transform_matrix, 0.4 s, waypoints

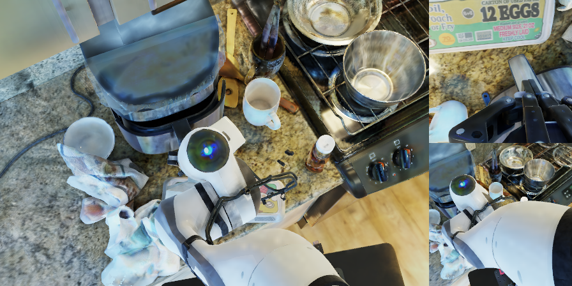R 417 153 158, 25 5 -97, 27 96 12, 1. Camera 78 173 1284, 32 -6 -95, -18 -98 0
matrix: -0.931 0.268 0.249 0.417 0.290 0.956 0.052 0.153 -0.224 0.121 -0.967 0.158; gripper: 0.001

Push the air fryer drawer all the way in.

matrix: -0.930 0.269 0.250 0.429 0.291 0.955 0.051 0.158 -0.225 0.120 -0.967 0.156
